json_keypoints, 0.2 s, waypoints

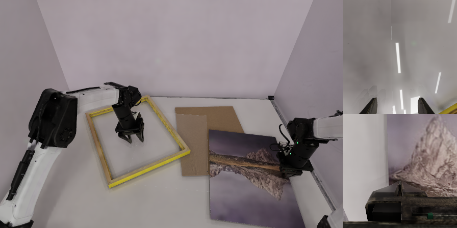R 273 -422 18, 2 0 -100, 9 100 0, 0. L 421 148 33, -5 -24 -97, -7 -97 24, 50. Camera -168 3 688, 76 0 -65, 1 -100 1
{"right": {"points": [270.3, -421.5, 138.3, 272.3, -431.6, 18.3, 274.0, -411.7, 18.4]}, "left": {"points": [427.1, 176.7, 149.8, 418.8, 114.3, 41.8, 423.8, 181.9, 25.0]}}

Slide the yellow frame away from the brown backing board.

{"right": {"points": [264.9, -420.5, 131.4, 266.5, -430.7, 11.5, 268.2, -410.8, 11.5]}, "left": {"points": [427.3, 171.8, 133.0, 420.8, 108.5, 25.5, 425.9, 175.6, 8.1]}}
